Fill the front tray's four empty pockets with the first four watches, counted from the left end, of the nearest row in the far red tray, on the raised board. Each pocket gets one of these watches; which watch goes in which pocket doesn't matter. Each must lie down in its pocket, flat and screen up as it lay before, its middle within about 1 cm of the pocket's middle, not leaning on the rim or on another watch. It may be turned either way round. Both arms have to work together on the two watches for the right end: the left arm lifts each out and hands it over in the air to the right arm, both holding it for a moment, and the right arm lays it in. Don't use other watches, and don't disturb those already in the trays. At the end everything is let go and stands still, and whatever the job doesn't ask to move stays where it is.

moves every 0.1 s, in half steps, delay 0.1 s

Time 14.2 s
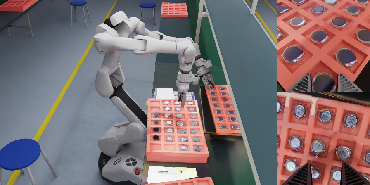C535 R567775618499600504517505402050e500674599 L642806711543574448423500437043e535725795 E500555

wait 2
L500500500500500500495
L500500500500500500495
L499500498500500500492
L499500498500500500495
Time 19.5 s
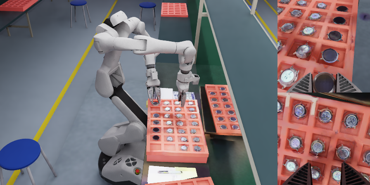C535 R567775619499600504517505402050e500674599 L528797646514574434402500480039e535741780 E500555

L502532492e522486494
L502526496e525482495
L515518498
L506516499
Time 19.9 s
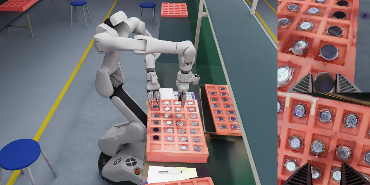C535 R567775619499600504517505402050e500674599 L528803645513574434402499480039e537739780 E500555

L500516500
L500510500501500502514
L499504503501500502505e508494498
hold
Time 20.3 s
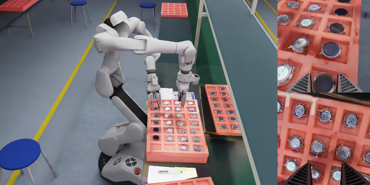C535 R567775619499600504517505402050e500674599 L528806644513574434402499480046e537739780 E500555

hold
hold
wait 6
L499486503
L498474505
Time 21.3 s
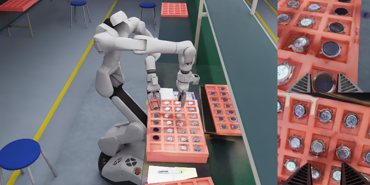C535 R567775619499600504517505402050e500674599 L528805645513574434402499479044e538737780 E500555

L514458513
L528446516
L549442525502500496509
L562446532502500496509
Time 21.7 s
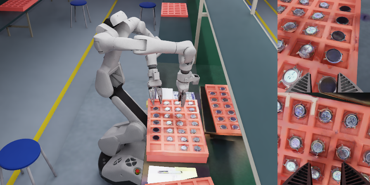C535 R567775619499600504517505402050e500674599 L532795647513574434402498479046e540733783 E500555

L581470541498502497495e520392564
L589494551496504498492e503372581
L606510566498504497494
L609522574500502500500
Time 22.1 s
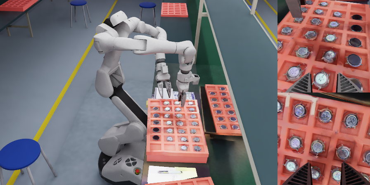C535 R567775619499600504517505402050e500674599 L549787654513571431402500481043e542714793 E500555

L612524576498502501500e470404540
L612524576498502501500e469440527
L595542582501502506500
L599534577499502503500
